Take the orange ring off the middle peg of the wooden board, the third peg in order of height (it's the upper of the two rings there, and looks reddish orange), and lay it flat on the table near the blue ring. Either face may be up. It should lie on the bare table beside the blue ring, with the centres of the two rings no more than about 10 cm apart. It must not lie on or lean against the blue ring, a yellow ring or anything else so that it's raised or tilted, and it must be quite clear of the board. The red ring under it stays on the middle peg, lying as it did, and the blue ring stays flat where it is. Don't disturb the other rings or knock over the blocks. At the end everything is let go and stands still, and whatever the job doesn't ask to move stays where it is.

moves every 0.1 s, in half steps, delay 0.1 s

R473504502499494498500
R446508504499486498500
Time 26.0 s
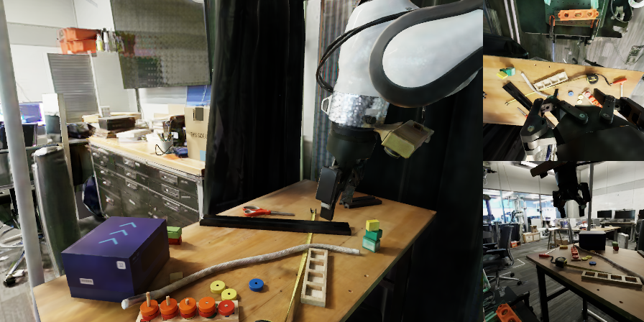C514 R540562375492599511434504425080e632474288

R418514506498480497500
R399516510497474495500
R390518514495472496500
R416514515495478496500
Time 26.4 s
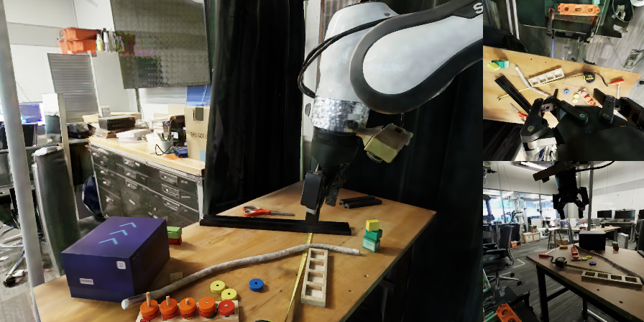C514 R530564375493599511442505419080e626471294

R416516515495480496500
R410516513496478498500
R399516513496474498500
R419512508496480498500
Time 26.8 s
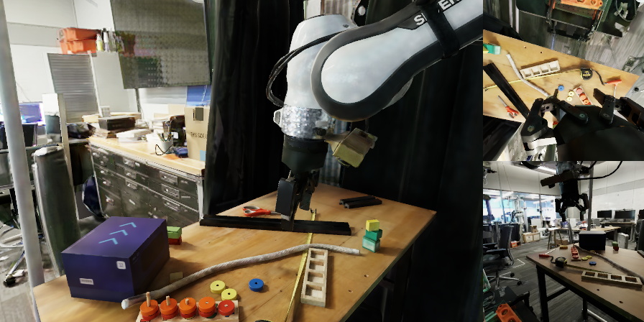C514 R519567376494599509450505413080e617468303

R416518510495478499500
R412520512495476499500
R400524512495474499500
R419518508497480499500
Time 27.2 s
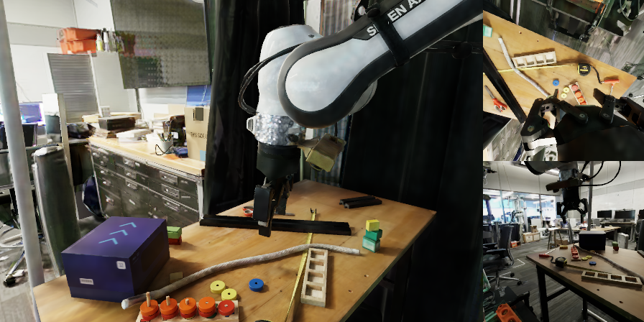C514 R508570377495600507460504409080e607467310

R416524507496480498500
R413528509496476498500
R403532513496474498500
R424524512497480499500
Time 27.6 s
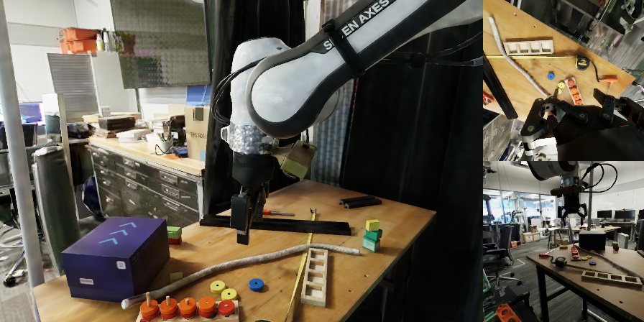C514 R497574377496600505469503405080e598467317

R422532513497478499500
R419536513496476498500
R410542513498474497500
R428532512499480498500
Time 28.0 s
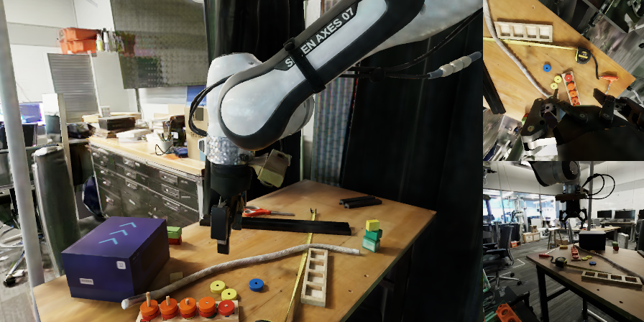C514 R488579378497600503478502402080e588470323

R429542514499478498500
R427548515499476498500
R426554516501474497500
R436544514501478497500
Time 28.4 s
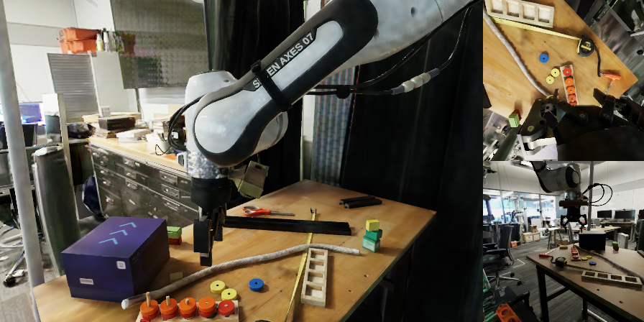C514 R479586379498600501488501401080e580474329

R444544512499480498500
R453540511499482498500
R459534513500484500500
R463530512502484499500
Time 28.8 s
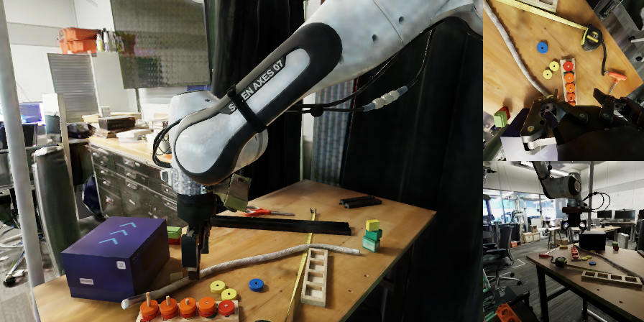C514 R473593379499600499495499400080e572478333

R468524509502486499500
R473520509503488501500
R476516507501490502500
R481516507501490502500
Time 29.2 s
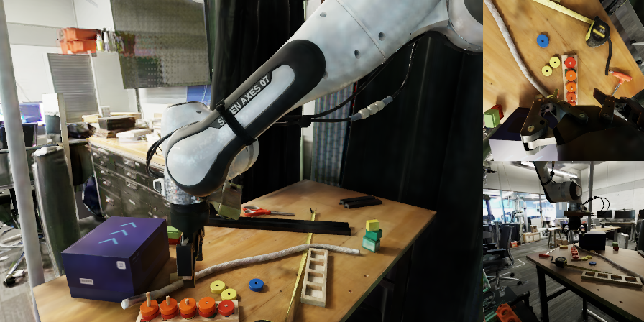C514 R470598380500600499499499400080e569480336

R481514507501490502500
R482516506503490501500
R483512507503490501500
R485506506503492501500
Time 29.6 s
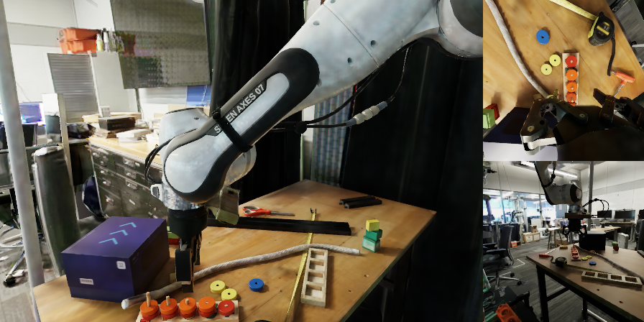C514 R469600380500600499502499400080e567481337

R487500505501494502500
R488496507
R490496506
R491496505
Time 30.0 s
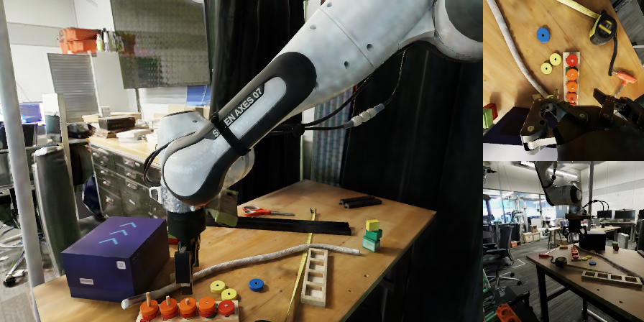C514 R469600380500600499503499400080e567482337

R493498504
R495500503
hold
hold
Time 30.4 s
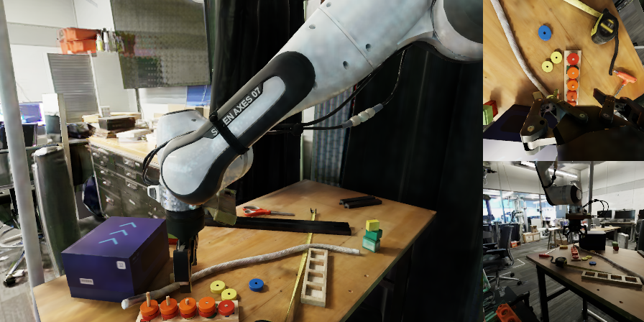C514 R468600380500600500504500400080e566482337

hold
hold
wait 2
R494516497500500500476
R486532492500500500476
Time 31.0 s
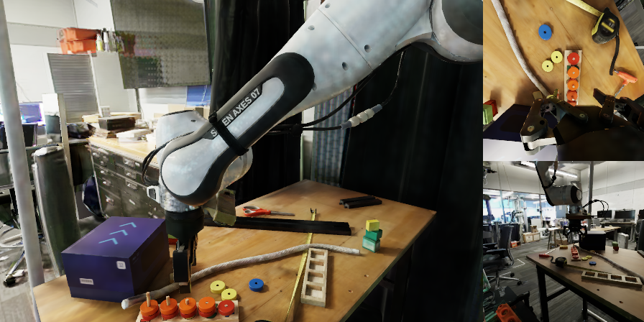C514 R467601380500600500505500400078e566483338

R488546491500500500478
R489552493499500498488
R493548495
R495538499
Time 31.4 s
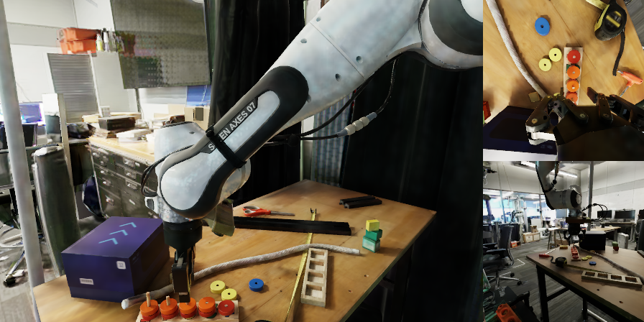C514 R466607379500600499506499400056e564485339

R495524499
R495518499
R497514499
R497516499
